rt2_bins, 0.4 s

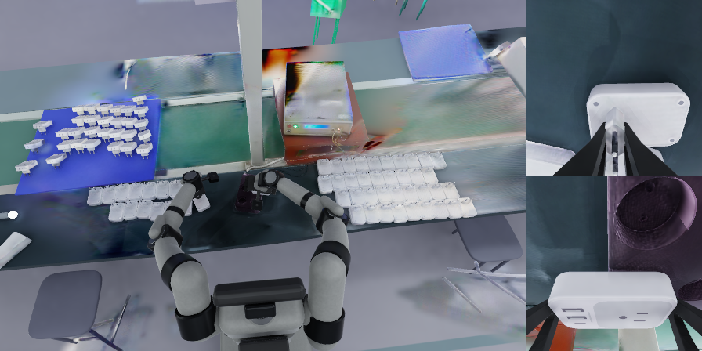R 562 -31 60, 36 -7 -93, 22 98 1, 89. L 557 254 37, 1 0 -100, -92 -39 -1, 13. Camera -138 -11 1255, 54 -2 -84, -7 -100 -2

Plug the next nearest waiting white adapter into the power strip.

0 127 129 145 139 133 127 1 127 127 148 118 118 122 255
